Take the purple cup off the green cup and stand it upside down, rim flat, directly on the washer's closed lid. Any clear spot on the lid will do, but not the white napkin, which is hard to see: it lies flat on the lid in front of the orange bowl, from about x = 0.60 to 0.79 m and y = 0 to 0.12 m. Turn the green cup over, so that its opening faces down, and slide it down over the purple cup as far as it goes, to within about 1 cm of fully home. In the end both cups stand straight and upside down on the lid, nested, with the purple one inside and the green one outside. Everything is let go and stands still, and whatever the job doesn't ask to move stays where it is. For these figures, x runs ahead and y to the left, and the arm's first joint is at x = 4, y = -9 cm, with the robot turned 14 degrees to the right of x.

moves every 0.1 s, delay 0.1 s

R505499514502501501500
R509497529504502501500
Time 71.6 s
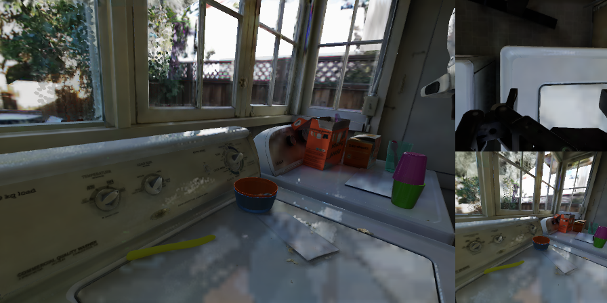C515 R621534346507597475438484423085e691420281

R513496540505502501500
R517495549506502501500
R517494553506502501500
R516494554506502501500
R515494554506502501500
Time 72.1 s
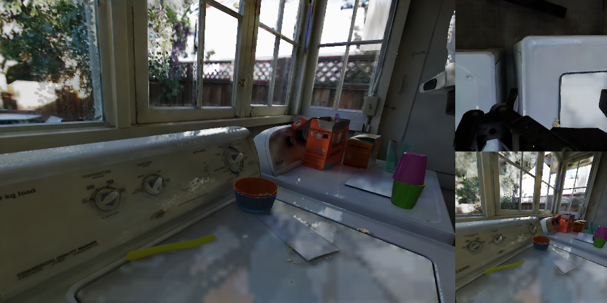C515 R626533359504598481435488425085e690420283

R515494555507501501500
R515494554507501501500
R515494554507501501500
R516494554506501501500
R515494554506501501500
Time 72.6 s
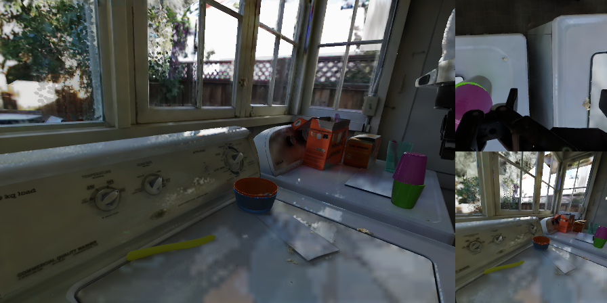C515 R631531375501599489432492427085e689420287

R516494555506501501500
R516494555507501500500
R515494552506501500500
R512495541505500500500
R510496536504500500500
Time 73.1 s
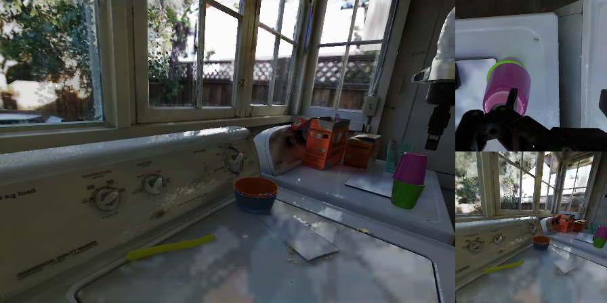C515 R637529392498600496429496429085e686421293

R509496532504499499500
R509496530504499499500
R508496528503499499500
R508496525503499500500
R507496523
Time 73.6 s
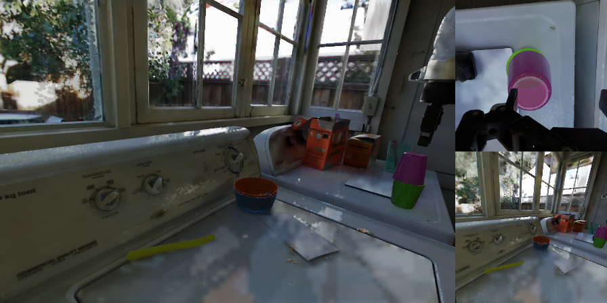C515 R639529400498600500429498430085e685422296

R507497521
R506497520502499500500
R506497520
R505497519502500500500
R504497516
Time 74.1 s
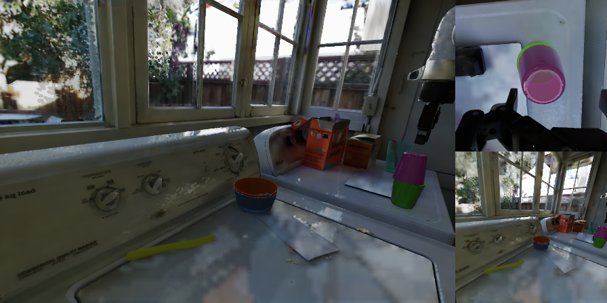C515 R640528403498600501428499430085e684422298

R503497513
R502497510
R502497509
R502498508
R502499506
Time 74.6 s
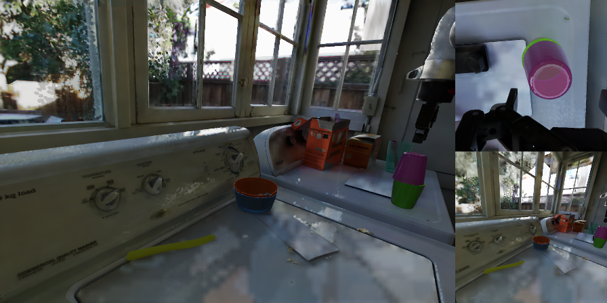C515 R641528406497600502428500431085e684423299

R501500503
hold
hold
hold
hold
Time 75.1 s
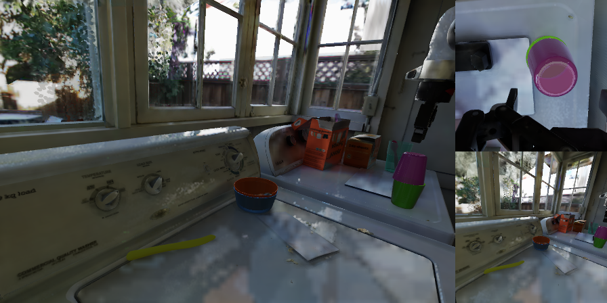C515 R641528407498600502428500430085e683423300

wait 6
R500514496
R499526495499500499500
R499528495
R499532496
R498530497
R498528497
R498524497
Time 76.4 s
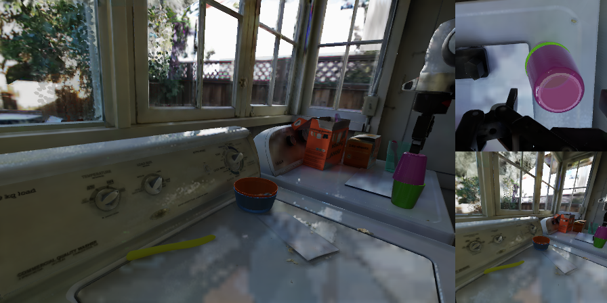C515 R641537407499600501428500430085e681424303

R498521497
R497517497
R497515497
R497514497
R497514497
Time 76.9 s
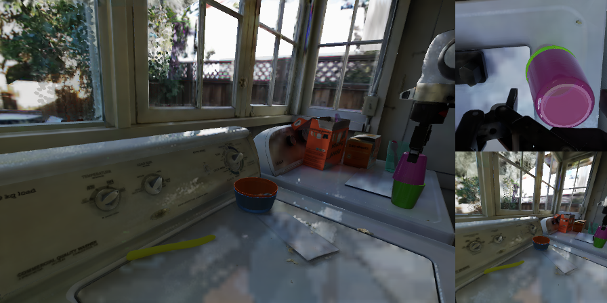C515 R642543407500600501429501430085e680425305

R497514497
R497511497
R497508496
R497506496
R497504496
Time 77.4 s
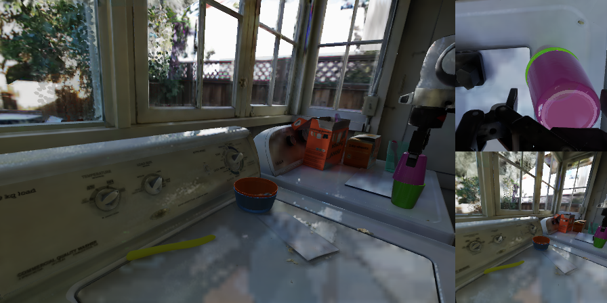C515 R642545407500600501429501430085e679425306

R497504496
R497504497
R497503497
R498502497
R499500498
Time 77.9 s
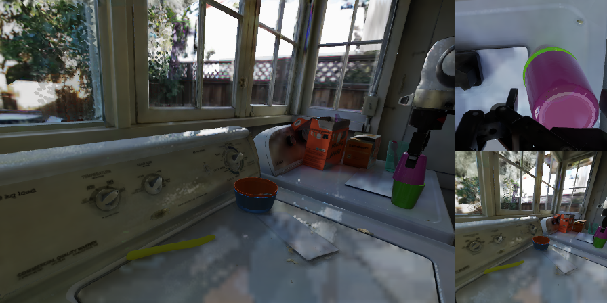C515 R641546406499600501428500430085e679425306

hold
hold
hold
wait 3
R500499499500500500460
R501499499500500500460
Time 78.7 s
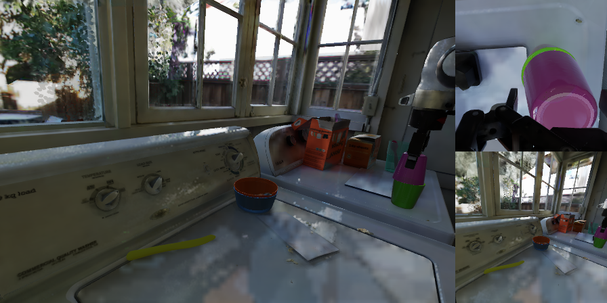C515 R641546406498600502428500430084e679425306

R501500499499500500460
R501500499499500500460
R501501499499500500460
R501501499499500500460
R501501499499500500460
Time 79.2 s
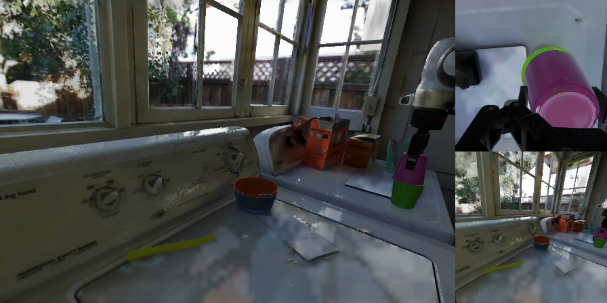C515 R641546406498600502428500430065e680425305

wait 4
R493484490500504500490
R485468481499508500490
R475470471500512500490
R468477464501515500490
R466489460501516500490
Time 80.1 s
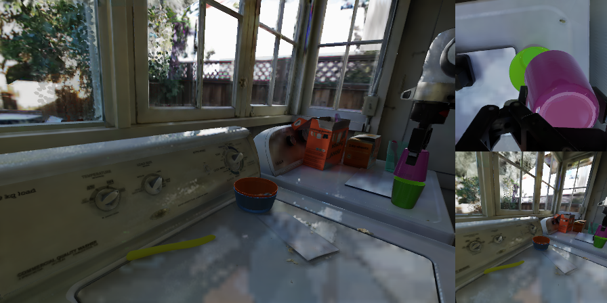C515 R635540400497600500423498436065e681424302

R477497469501513499490
R479501471501513498490
R479502472502515499490
R474503469503516499490
R478501476504513499490
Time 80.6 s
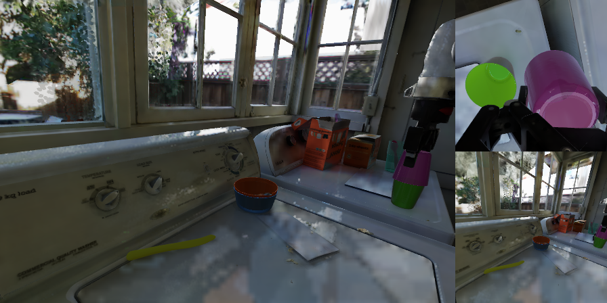C515 R625541387497600498414496449065e682422296

R476501476504513499490
R475502475504515499490
R472503472504516500490
R477502478504513500490
R476502477504513500490
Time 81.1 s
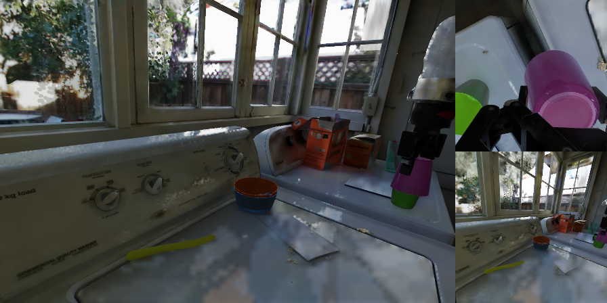C515 R616543375497600498407496462065e682422292

R475502475504515500490
R471502472504516500490
R476501478504513500490
R475502477504513501490
R473502476504515501490
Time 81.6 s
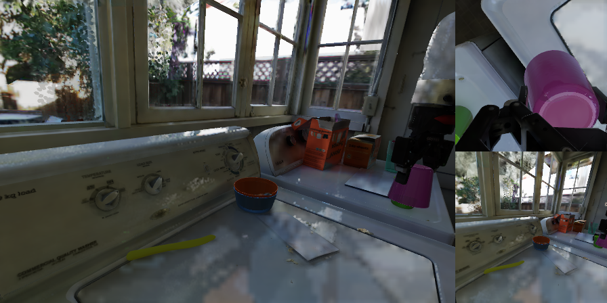C515 R607544365497600498403497476065e681421290

R470503471504516501490
R475502477504513501490
R474502475504513501490
R473502475504515501490
R469503471504516501490
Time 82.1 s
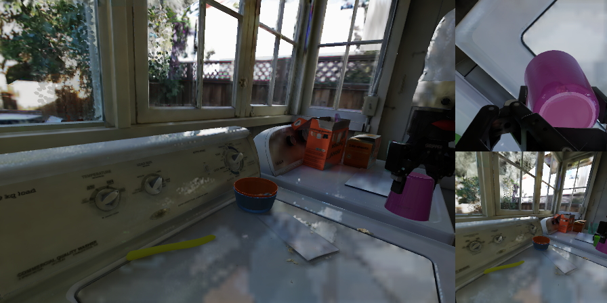C515 R598546354497600499400497491065e680421288

R474502478504513501490
R473504477504513501490
R471507477503514501490
R467509473503516501490
R472509479503513501490
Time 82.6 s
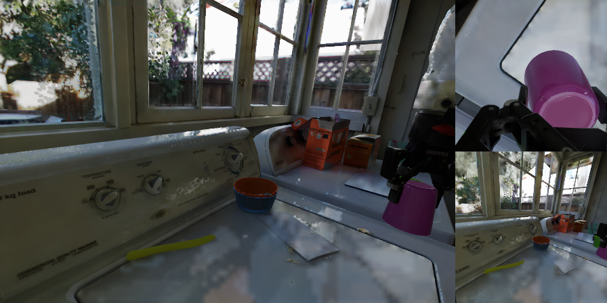C515 R590547343497600500400497506065e678421287

R474520484503513501490
R477527490503514501490
R479532493503514501490
R480533493502513501490
R483523495502509501490
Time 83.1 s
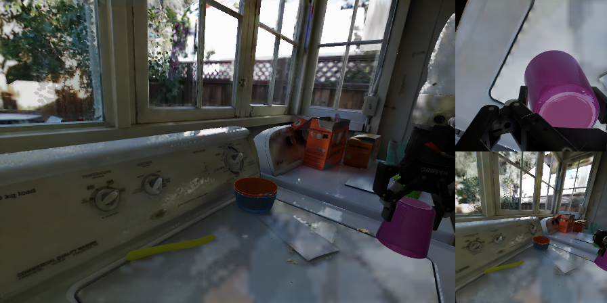C515 R584555336497600502403497522065e673423290

R486520498502506502490
R488516501502503502490
R489515502502502502490
R490514502502502501490
R490514502503502501490
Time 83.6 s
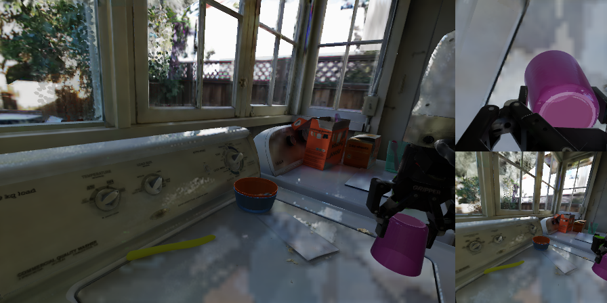C515 R583561335497600501403497525065e669424293

R490513503503502501490
R490513503502502502490
R490512502502502502490
R491510502502502502490
R491507503502502501490
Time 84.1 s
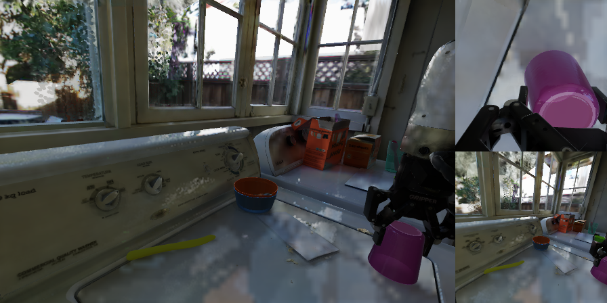C515 R582565335497600501403497525065e667425295

R492504503502502501490
R492502503502502502490
R491502504503502502490
R491502504503502502490
R493502502
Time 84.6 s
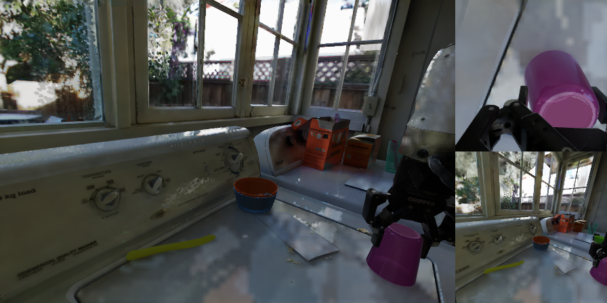C515 R581566335496600503404496526065e666426296

R495502501
R496501500
R497500501
R498499501
R499499501
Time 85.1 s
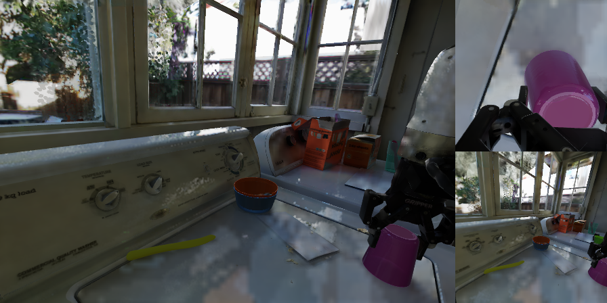C515 R580566335495600504404495527065e665426296

hold
hold
hold
hold
R500500500499500499519
R500500500499500499519
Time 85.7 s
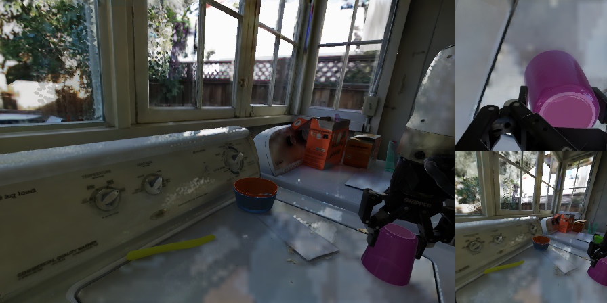C515 R580566336495600504404494527065e665426296

R501500500499499499519
R501500499499499499513
R502500499
R502500499
R502500499
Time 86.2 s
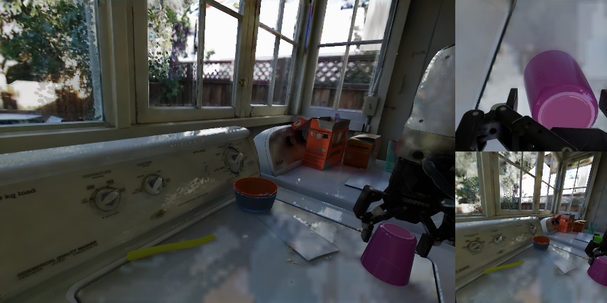C515 R580566336496600504404495527084e665426296

hold
hold
hold
hold
hold
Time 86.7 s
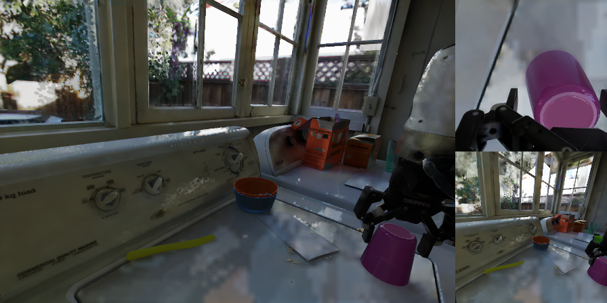C515 R580566336496600503404495526084e666426296

R502478507497502502500
R504456514494504503500
R515444528491505505500
R526440538490506506500
R536457541490506506500
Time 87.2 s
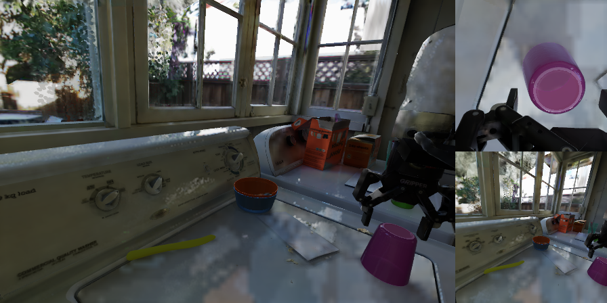C515 R581555341492600494405495531084e670424294

R540475539491505505500
R539490536491505504500
R527498523494503503500
R525501523494504503500
R525501525493504503500
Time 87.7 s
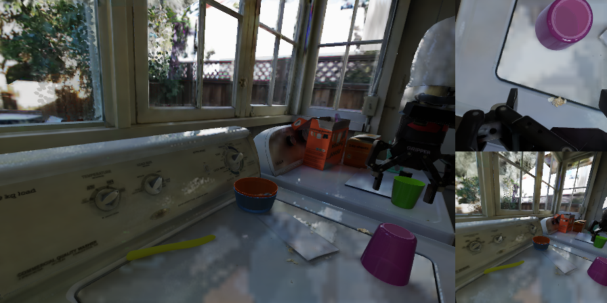C515 R594549354486598483407493537084e676423294

R530501531492505503500
R524502526494504502500
R525503529493504502500
R526504529492504503500
R529504534491505503500
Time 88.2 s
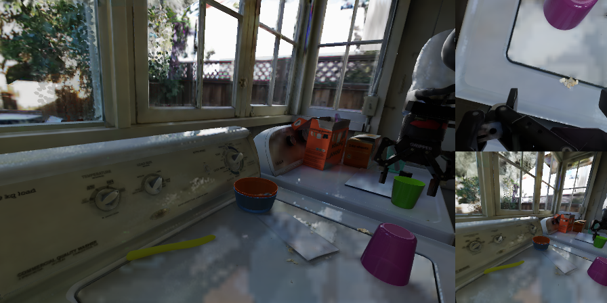C515 R603548363481595475409493541084e677423298

R523504528493504502500
R525504530493504502500
R525504531492505502500
R529504535491505503500
R523504528493504502500
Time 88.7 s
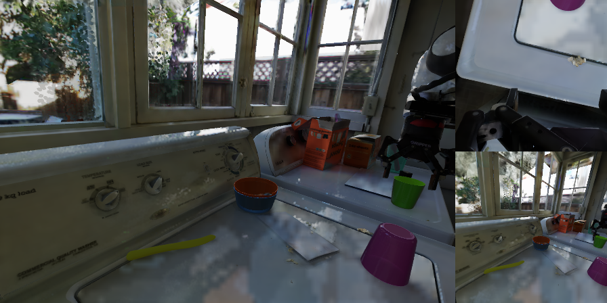C515 R613548373475591467412493546084e677425304

R525505530493505502500
R526506531492505502500
R530505535491505502500
R524505529493504502500
R526506532492505502500
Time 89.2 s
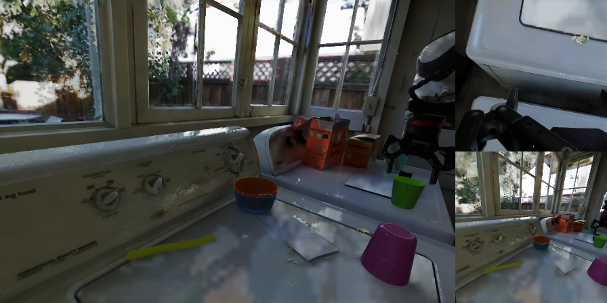C515 R622548384470586460414493551084e676428313

R526506532492505502500
R530506536490505502500
R524506530493504501500
R526507532492505501500
R527507533491505502500
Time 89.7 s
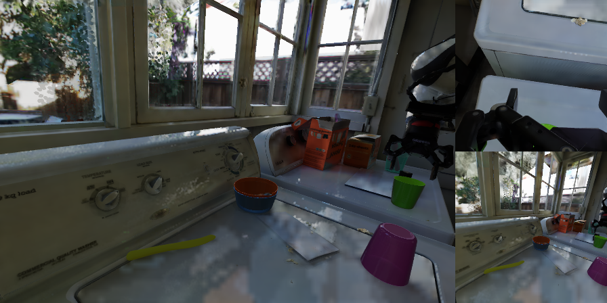C515 R631549393465582454416495555084e677433322

R529506535491505502500
R525506531493504501500
R524507529493504501500
R520507525494504500500
R518506522494503500500
